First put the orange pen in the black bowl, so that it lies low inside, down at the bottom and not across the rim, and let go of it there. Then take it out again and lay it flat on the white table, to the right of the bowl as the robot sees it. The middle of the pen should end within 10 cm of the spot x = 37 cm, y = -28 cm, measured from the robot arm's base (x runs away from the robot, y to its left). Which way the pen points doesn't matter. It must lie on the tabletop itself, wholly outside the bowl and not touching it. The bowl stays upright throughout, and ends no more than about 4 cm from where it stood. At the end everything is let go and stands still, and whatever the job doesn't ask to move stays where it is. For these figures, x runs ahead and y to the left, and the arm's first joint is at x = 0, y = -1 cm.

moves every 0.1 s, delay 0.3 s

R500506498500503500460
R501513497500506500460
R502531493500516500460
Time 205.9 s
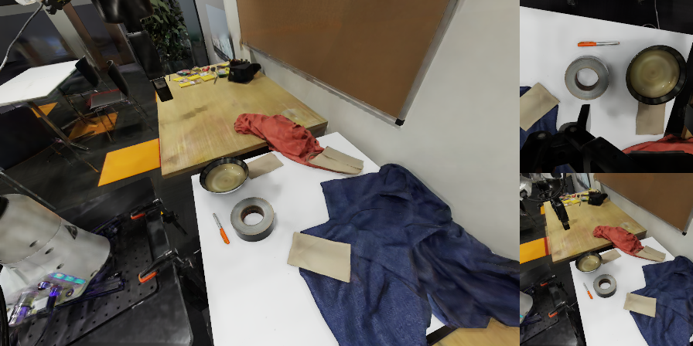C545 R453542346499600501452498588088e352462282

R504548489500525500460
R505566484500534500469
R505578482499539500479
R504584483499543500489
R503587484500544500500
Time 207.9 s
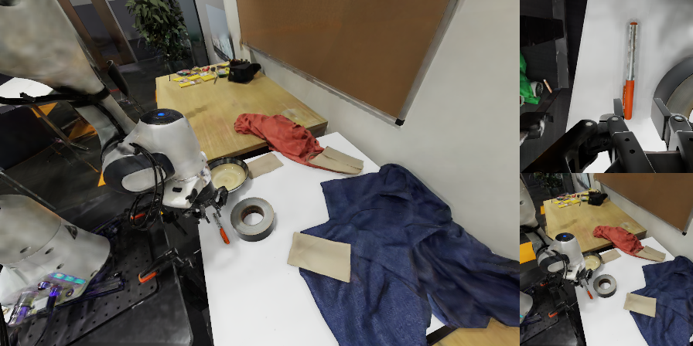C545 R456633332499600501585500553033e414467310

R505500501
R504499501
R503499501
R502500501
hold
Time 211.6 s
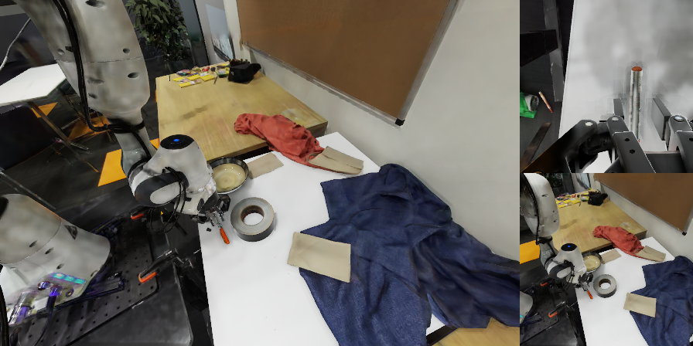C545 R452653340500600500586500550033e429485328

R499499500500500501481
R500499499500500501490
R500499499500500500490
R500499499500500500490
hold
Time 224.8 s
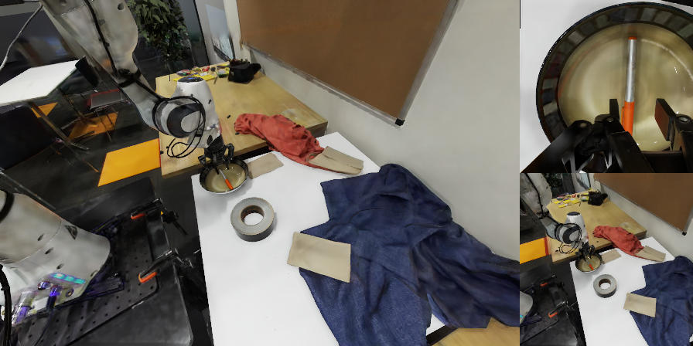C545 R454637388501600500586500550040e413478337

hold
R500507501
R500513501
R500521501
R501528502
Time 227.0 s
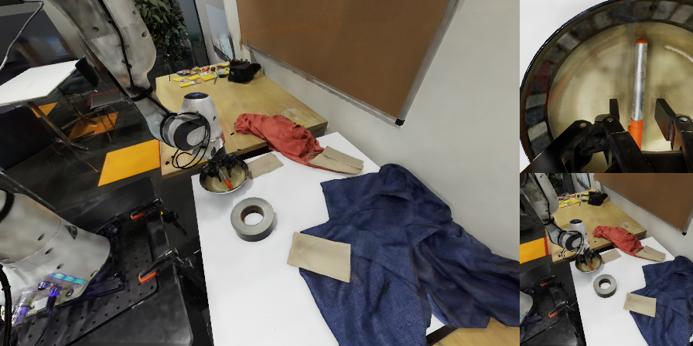C545 R453648388500600500587500550040e418486343

R500498499
R499498498
R499498499
R499498499
R499498499
R499498499
R499498499
R499498499
R499498499
R499498499
R499498499
R499498499
R498498499
R498499498
R498499498
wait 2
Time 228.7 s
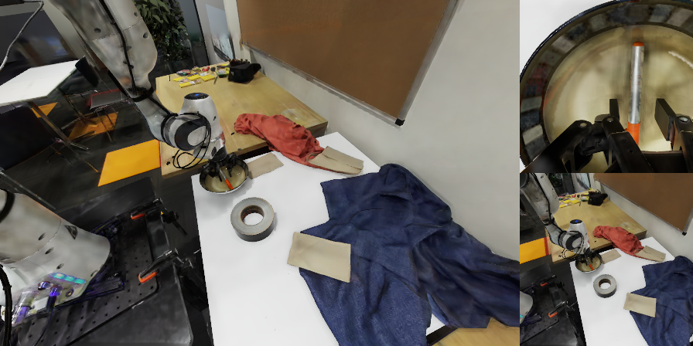C545 R454648389500600500587499550040e418486344

hold
hold
hold
R500500501500501501460
R500500501500501501460
R500500501500501501463
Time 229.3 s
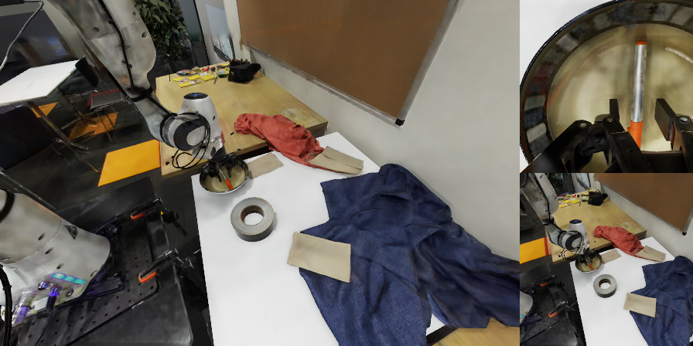C545 R453648388500600500587500550040e418486344

R500500501500500501474
R500500501500500500484
R500500501500500500490
R500500501499500500490
R500500500499500500490
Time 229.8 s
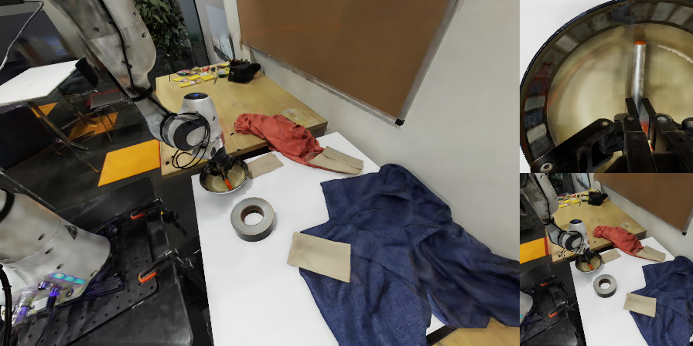C545 R453648388500600500587500549010e418486344

hold
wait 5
R500494501
R501487500
R502467498
R502448496
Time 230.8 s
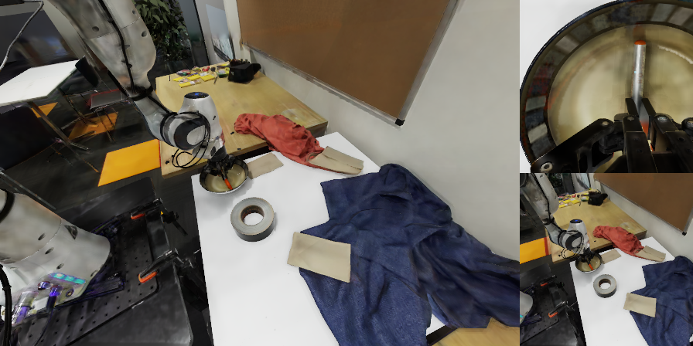C545 R453648389500600500587500549010e417485343

R507438475
R511434454
R517449428
R522465411
R524482402
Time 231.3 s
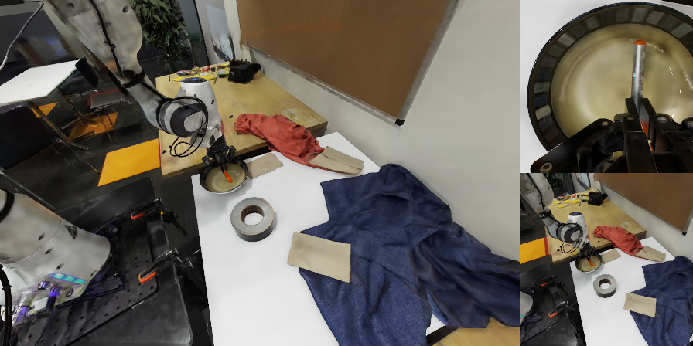C545 R456636388500600499588500548010e413478337

R525493402
R525499406502498500490
R527502411503497499490
R528506413503497498490
R529508413502497497490
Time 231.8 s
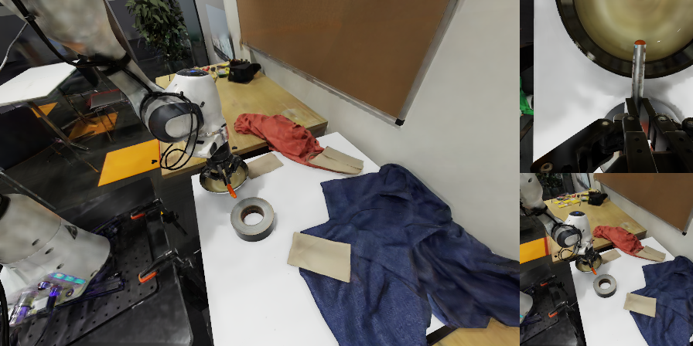C545 R465625357498600498588502547010e410468320

R530512414502497497490
R530516414502498497490
R531523416501498498490
R532530417501497498490
R532537426501497498490
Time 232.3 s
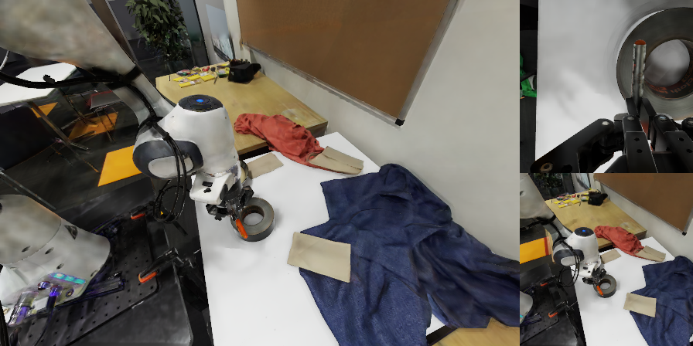C545 R474627328498600499588503548010e414467310

R531543435501497498490
R526548452501498498490
R522551467501498498490
R516549482501497497490
R513546491501497497490
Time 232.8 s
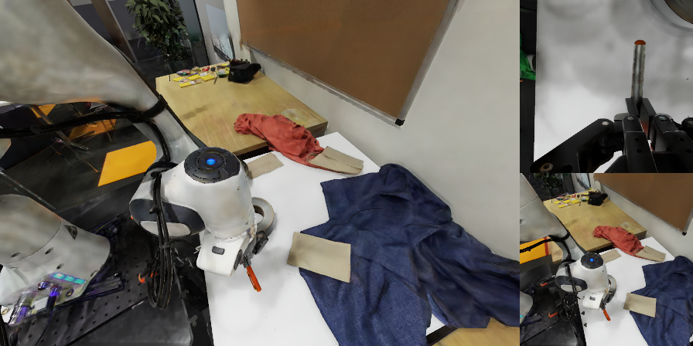C545 R484635295498600500588502547010e425473299

R510538496501498497490
R509530498501498497490
R508521498501498497490
R507515497501498497490
R507511496500498497490
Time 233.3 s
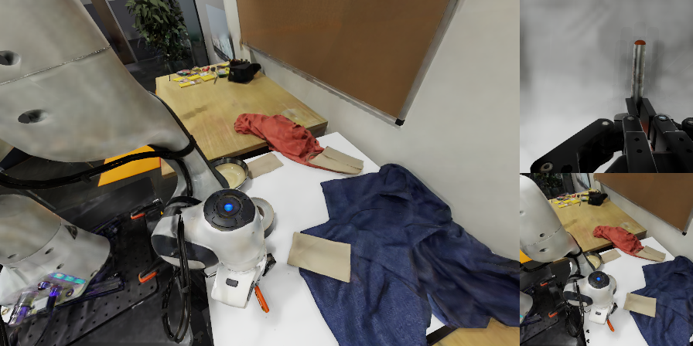C545 R486648289497600500588502548010e436483295

R506508496500498497490
R505507496500498497490
R505507496500498497490
R504507496500498497490
R503507496
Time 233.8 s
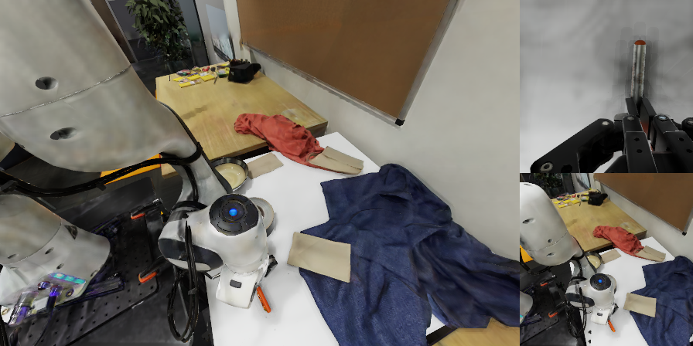C545 R487651289497600500588502548010e439486295

R502506497
R501503498
hold
hold
hold
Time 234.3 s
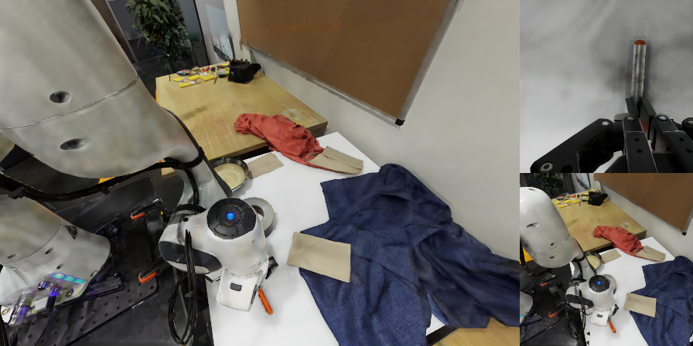C545 R488653289500600499587500549010e440488295

hold
hold
hold
R499499500500500501540
R499499500500500501540
R499495500500500501540
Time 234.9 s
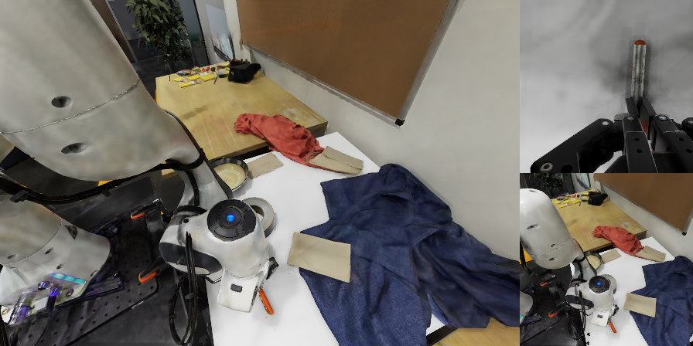C545 R489653288500600500587500550010e440488294

R499492500500500501540
R499481500500500501540
R499469500500500501540
R497456500500500501539
R494446500500500501529
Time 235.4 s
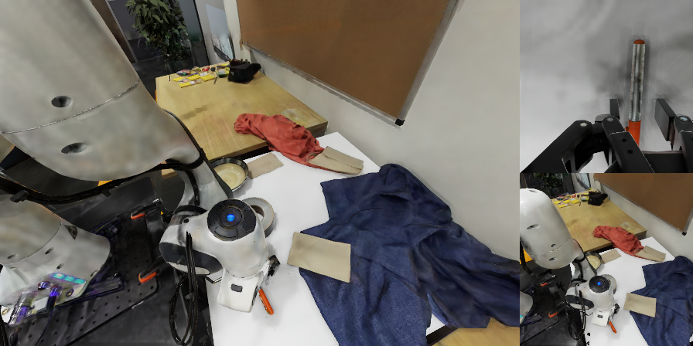C545 R489653288500600500587500550039e440488294

R491444500500500502519
R488445499500500502510
R487456499
R486466499
R486479500
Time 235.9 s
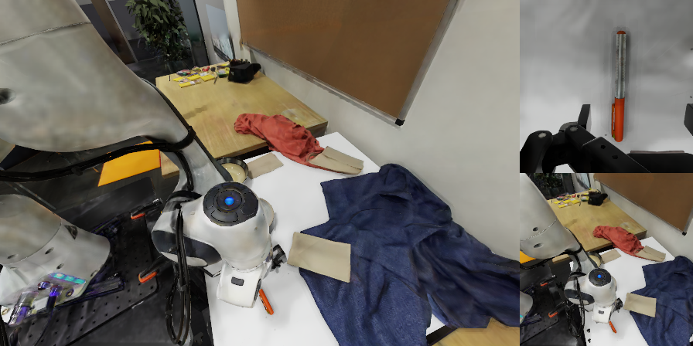C545 R492641289502600501587498549087e432480294

R487488500
R488493500
R489495500
R490494500
R493494501
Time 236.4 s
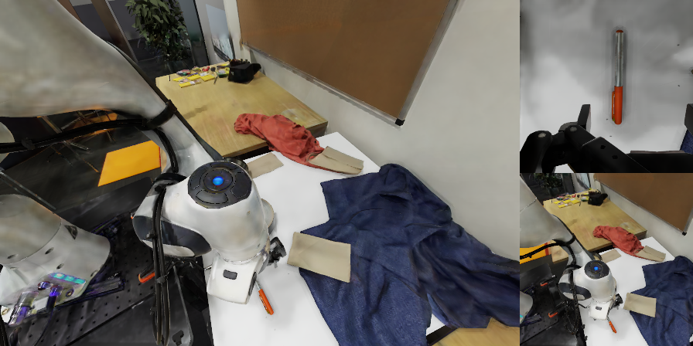C545 R491632288502600501587498549087e425473295

R495494501
R498496500
R499498499
hold
hold
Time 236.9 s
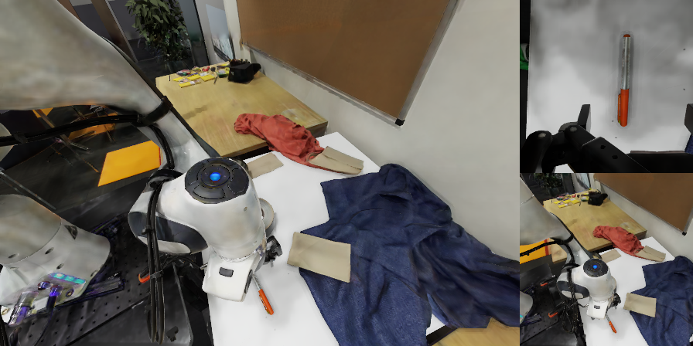C545 R489631289500600500587500550087e423472296

R501502500
R501502500
R501502500
R501502500
R501502500
R501502500
R501502500
R501502500
R501502500
R501502500
R501502500
R501502500
R502501500
R502501500
R502500500
R503500500
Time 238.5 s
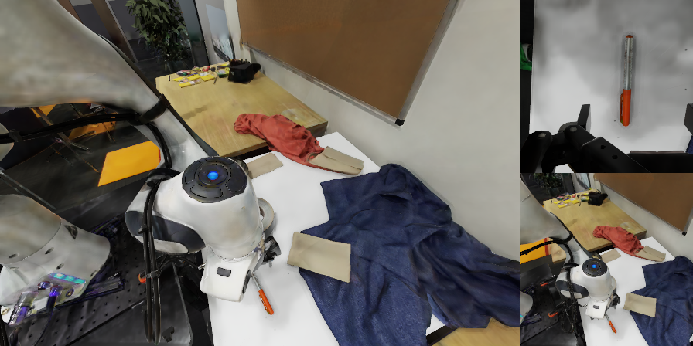C545 R488630288500600500587500550087e423472296

R503500500
R502500500
hold
hold
hold
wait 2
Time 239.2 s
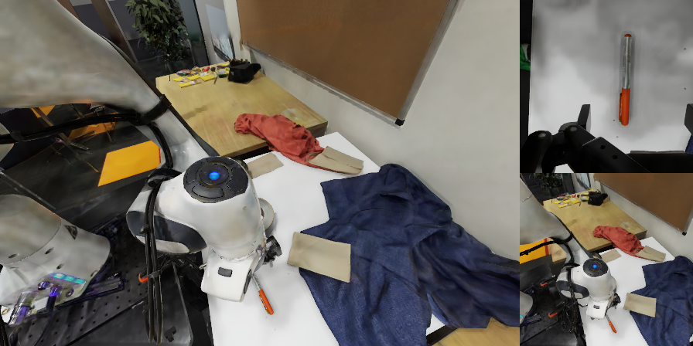C545 R488630288500600500587500549087e423472296

hold
hold
hold
hold
hold
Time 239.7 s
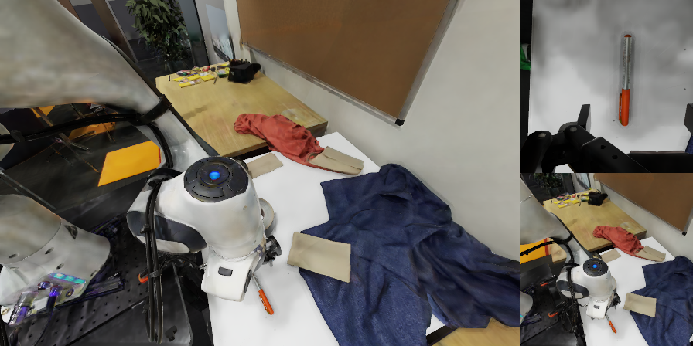C545 R488630288500600500587500550087e423472296

done
